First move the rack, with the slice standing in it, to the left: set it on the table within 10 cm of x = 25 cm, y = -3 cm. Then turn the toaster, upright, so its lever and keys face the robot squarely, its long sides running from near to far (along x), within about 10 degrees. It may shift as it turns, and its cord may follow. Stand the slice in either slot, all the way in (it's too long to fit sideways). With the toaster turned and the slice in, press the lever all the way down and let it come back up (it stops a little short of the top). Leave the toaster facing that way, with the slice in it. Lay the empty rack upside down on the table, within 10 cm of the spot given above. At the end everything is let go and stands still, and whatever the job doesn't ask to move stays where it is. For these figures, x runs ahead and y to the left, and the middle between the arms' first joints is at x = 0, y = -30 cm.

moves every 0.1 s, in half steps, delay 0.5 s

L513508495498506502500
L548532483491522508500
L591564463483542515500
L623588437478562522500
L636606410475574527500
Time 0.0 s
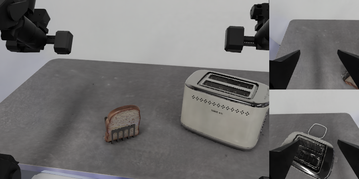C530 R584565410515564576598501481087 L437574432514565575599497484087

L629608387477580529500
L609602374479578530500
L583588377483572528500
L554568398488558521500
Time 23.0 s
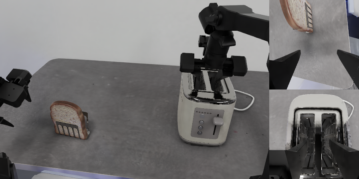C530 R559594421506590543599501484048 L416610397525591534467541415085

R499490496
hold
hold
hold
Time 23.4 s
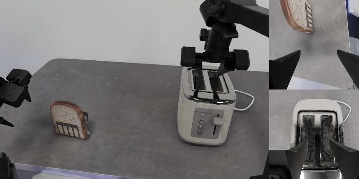C530 R558588419506590543599501484052 L416610397525591534467541415085

R485502507502494502500
R443506521507476503500
R384514534511454504500
R325520534516430507500
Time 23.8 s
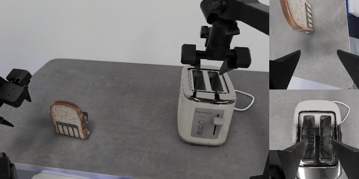C530 R558586419506590543599501484060 L416610397525591534467541415085

R280522522520414509500
R249522496526404509500
R235520464530398511500
R243516430531400513500
R267514405529408513500
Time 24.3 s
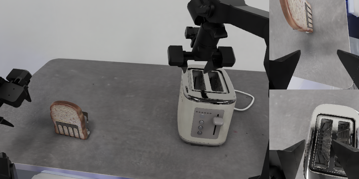C530 R543588423494587548600503506060 L416610397525591534467541415085

R306510396527422513500
R357508409522440510500
R416506440514464508500
R467502476505486503500
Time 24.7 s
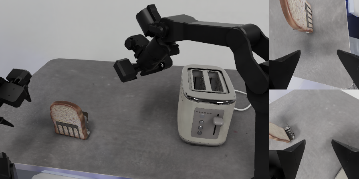C530 R494593421455576546574503567060 L416610397525591534467541415085

R495502497
hold
hold
hold
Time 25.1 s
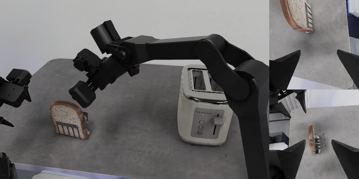C530 R459595403430565529533494594060 L416610397525591534467541415085

hold
R492510501500498500496
R484516503
R481522506500498500500
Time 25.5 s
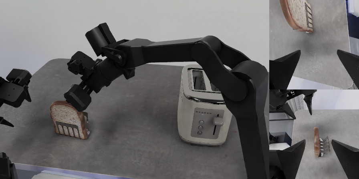C530 R456595401428564527530493595060 L416610397525591534467541415085

R481522506500496500500
R481522506
R481520506500496500500
R481520508
R485516505
R487518506502498500495
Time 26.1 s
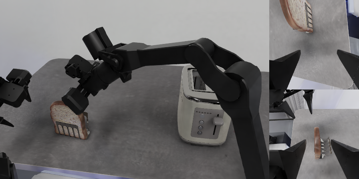C530 R454599402428564526529493596057 L416610397525591534467541415085

R487522506502498500495
R487526506500500500492
R487524506500500500492
R492514503500500500494
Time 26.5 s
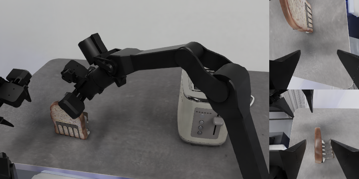C530 R450603403427564524527493596056 L416610397525591534467541415085

R496506503
R498502502500500500495
R500500500500500500492
R500500500500500500495
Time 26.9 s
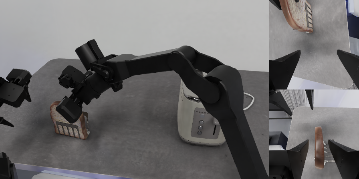C530 R448608404427564524526493596042 L416610397525591534467541415085

R500500500500500500492
R500500500500500500492
R500500500500500500492
R500500500500500500493
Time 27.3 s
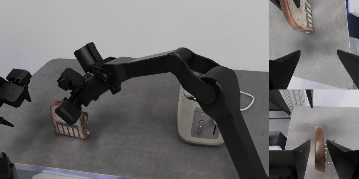C530 R447609404427564524526493596032 L416610397525591534467541415085

R500500500500500500495
R500500500500500500495
R500500500500500500495
R500500500500500500495
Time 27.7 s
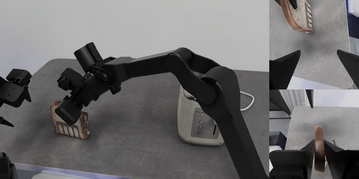C530 R447609404427564524526493596018 L416610397525591534467541415085

R500500500500500500495
R500500500500500500495
R500500500500500500495
R500488500500500500506
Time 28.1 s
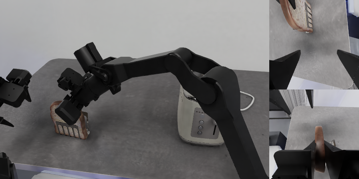C530 R447609404427564524526493596010 L416610397525591534467541415085

R500476500
R500468500
R500468500
R500468500
R500468498
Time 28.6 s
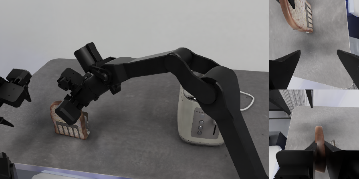C530 R447609404427564524526493596007 L416610397525591534467541415085

R500468500
R500468500
R500468500
R502470500
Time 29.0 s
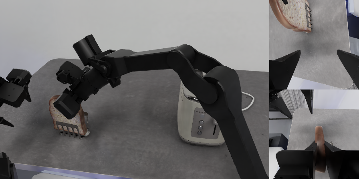C530 R447604404427564524526493596007 L416610397525591534467541415085

R502468500
R500468500
R500468500
R500468500
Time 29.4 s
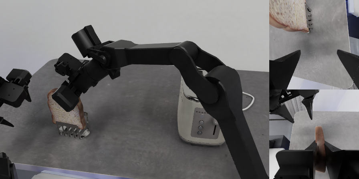C530 R447597404427564524526493596007 L416610397525591534467541415085

R502482502
R500492500
hold
hold
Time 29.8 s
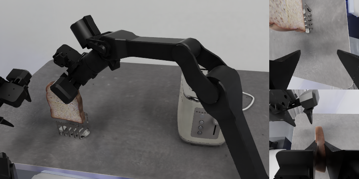C530 R447591404427564524526493596007 L416610397525591534467541415085

hold
hold
hold
hold
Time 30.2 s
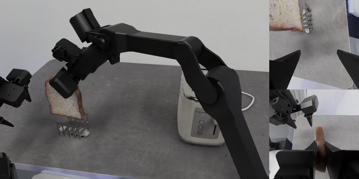C530 R447588404427564524526493596007 L416610397525591534467541415085

R519492517500510500500
R575472555496536499500
R655446599491568496500
R732422620489598498500
R786412606490616502500
R814410568495624505500
R813416523499622506500
R780426483503608508500
R717446462505586507500
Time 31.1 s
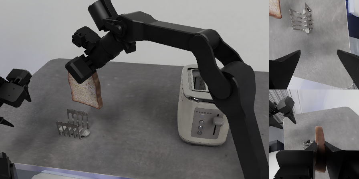C530 R461582414435566538547495588007 L416610397525591534467541415085

R632468465505554503500
R552490482502522500500
R509500496
hold
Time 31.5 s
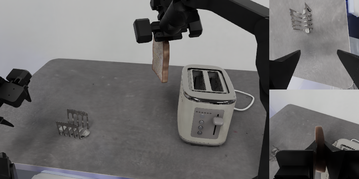C530 R527562428489566574599499516007 L416610397525591534467541415085

hold
hold
R504510501
R509520502
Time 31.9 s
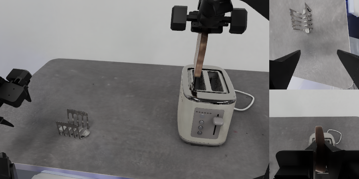C530 R550556422512564576599501483007 L416610397525591534467541415085

R513530504
R511530504
R513528502
R508516501
R502518500
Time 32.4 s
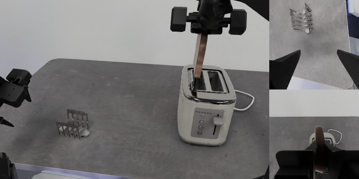C530 R550557423512564576599501483007 L416610397525591534467541415085

R500524500
R500532500
R500532500
R500532502
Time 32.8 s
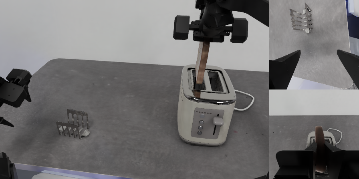C530 R552562423512565575599501483007 L416610397525591534467541415085

R500532500
R500530500
R500528500
R500528500
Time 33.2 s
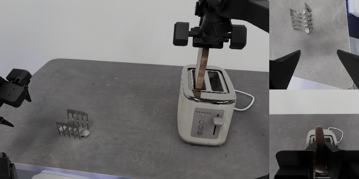C530 R552566423512565575599501484007 L416610397525591534467541415085

R502530500
R502530500
R500530500
R498530500
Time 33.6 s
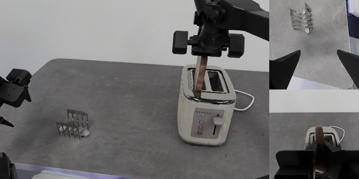C530 R552573423512565575599501484007 L416610397525591534467541415085

R500532500
R500530500
R502530500
R500528500
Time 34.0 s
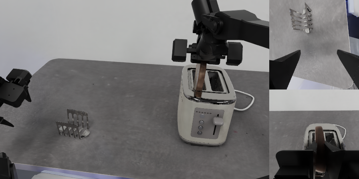C530 R552578423512565575599501483007 L416610397525591534467541415085

R500526500
R500514500
R500506500
R500504500
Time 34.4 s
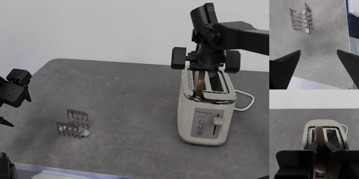C530 R552584424512565575599501484007 L416610397525591534467541415085

R500504500500500500529
R500504498500500500529
R500502498500500500517
hold
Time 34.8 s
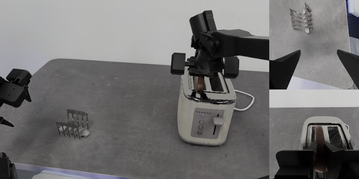C530 R552589424512564576599501484007 L416610397525591534467541415085

hold
hold
hold
hold
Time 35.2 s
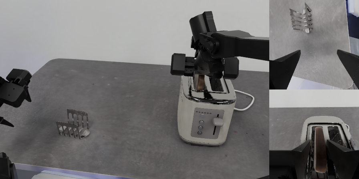C530 R552589424512564576599501484036 L416610397525591534467541415085

R499490494
R499480486
R497474482
R499476482
R497474484
R497474484
R499474484
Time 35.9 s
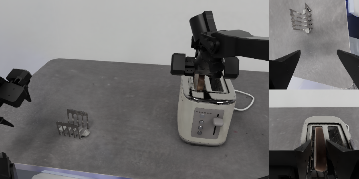C530 R552589423512564576599501484034 L416610397525591534467541415085

R500484488
R501492494
R500498498
hold
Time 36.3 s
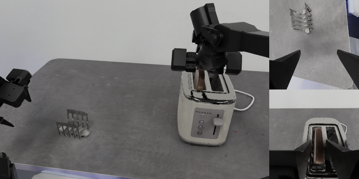C530 R552584420512564576599501484034 L416610397525591534467541415085

hold
hold
hold
R502500491
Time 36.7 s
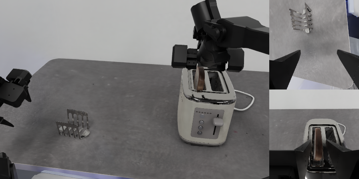C530 R552580417512564576599501484034 L416610397525591534467541415085

R505502462
R511506427496500501500
R516514399
R520526388494498503500
R524534390
R525538402
R520536423496500501500
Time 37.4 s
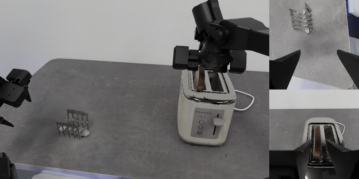C530 R552580413512564576599501484034 L416610397525591534467541415085

R514526453
R507512482
R501504496
hold
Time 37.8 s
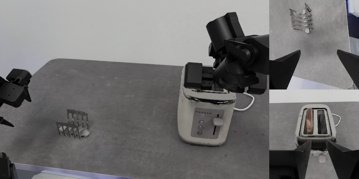C530 R556584391510566574599503485034 L416610397525591534467541415085

hold
hold
hold
R500512502500500498473
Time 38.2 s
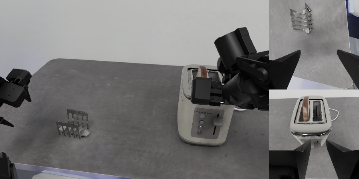C530 R559588383510567573599503484034 L416610397525591534467541415085

R501524506500500498473
R501530506500500500486
R501528506502500500506
R501530506500500500506
R501530506500500500505
R503530506500500500505
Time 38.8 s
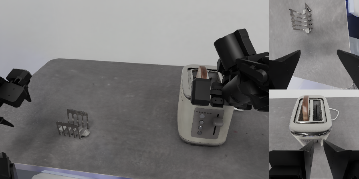C530 R559589383510567573599502484020 L416610397525591534467541415085

R501528506500500498505
R501528504500500498496
R500530502
R500532500
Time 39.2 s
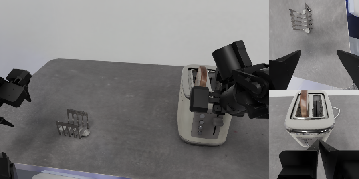C530 R559596384510567574599502484001 L416610397525591534467541415085

R500530500
R500530500
R500528502
R500526502
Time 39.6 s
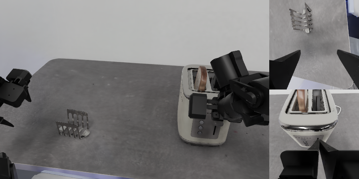C530 R559601385511567573599502484000 L416610397525591534467541415085

R500522500
R500520500
R500514500
R500514500
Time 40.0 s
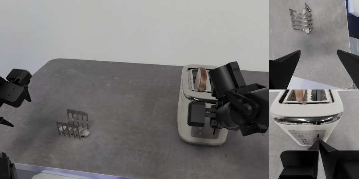C530 R559607385511567574599502484000 L416610397525591534467541415085

R500514500
R500516500
R500514500
R500514500
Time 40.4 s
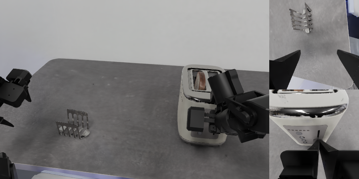C530 R559611386511567574599502484000 L416610397525591534467541415085

R500514500
R500512500
R500512500
R500512500
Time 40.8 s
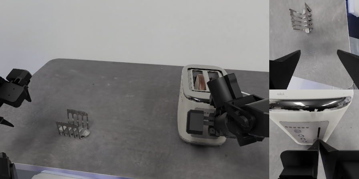C530 R559614386511567574599502484000 L416610397525591534467541415085

R502512498
R502510498
R500512498
R500514500
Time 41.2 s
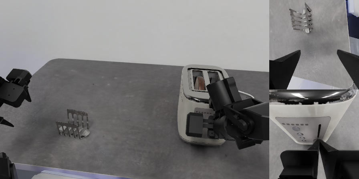C530 R559616386511567574599502484000 L416610397525591534467541415085

R500514500
R502512498
R502512498
R500510498
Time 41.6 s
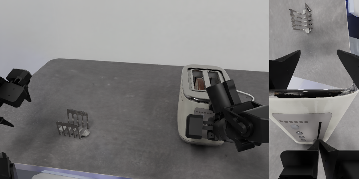C530 R559617386511566574599502484000 L416610397525591534467541415085

R500508498
R502506498
R502504498
R502504498
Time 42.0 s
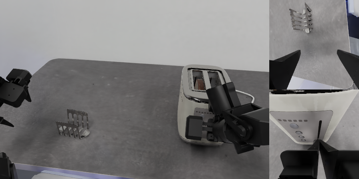C530 R559618386511565575599503484000 L416610397525591534467541415085

R500506498
R500506498
R502506498
R500504498
